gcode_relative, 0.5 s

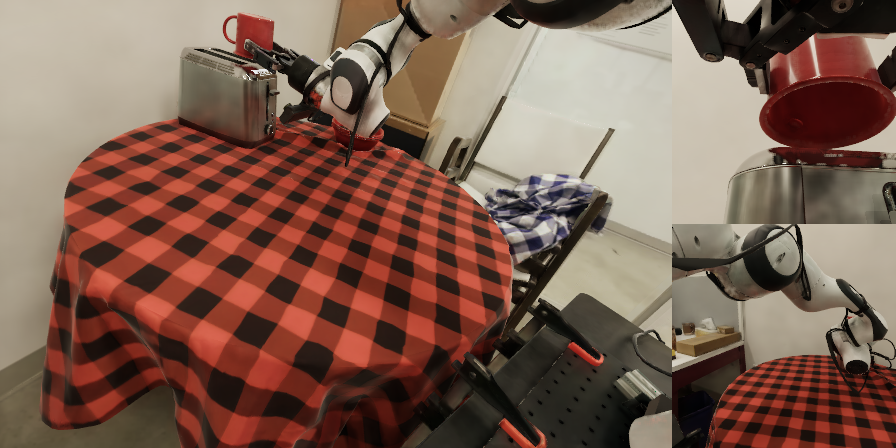R 936 16 237, 88 42 22, 42 -91 1, 81. Camera 168 407 345, 59 -60 -54, -59 -77 22

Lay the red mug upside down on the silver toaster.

G91 G1 X1.4 Y0.3 Z-0.3 A-0.2 B-0.1 C-0.1 S40.9
